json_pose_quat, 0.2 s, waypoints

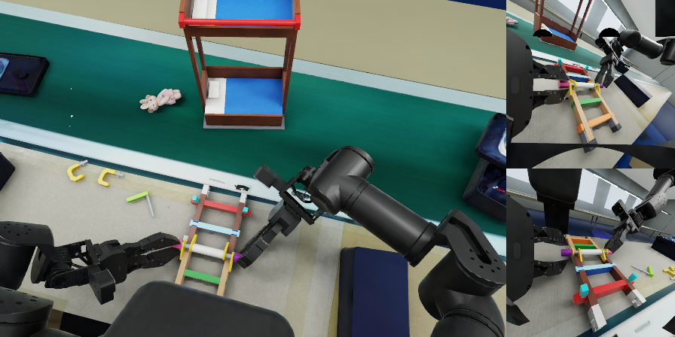R 242 8 37, -71 49 -50, 58 0 -82, 37. L 227 183 42, 53 -69 -50, -72 -5 -69, 22. Camera 126 -43 881, 38 10 -92, 25 -97 0
{"right": {"position": [0.242, 0.008, 0.037], "rotation": [0.473, -0.688, -0.528, 0.156], "gripper": 0.037}, "left": {"position": [0.227, 0.183, 0.042], "rotation": [0.002, -0.523, 0.689, -0.502], "gripper": 0.022}}

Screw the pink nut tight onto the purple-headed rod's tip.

{"right": {"position": [0.236, 0.006, 0.045], "rotation": [0.423, -0.698, -0.571, 0.088], "gripper": 0.038}, "left": {"rotation": [0.003, -0.523, 0.689, -0.502], "gripper": 0.000}}
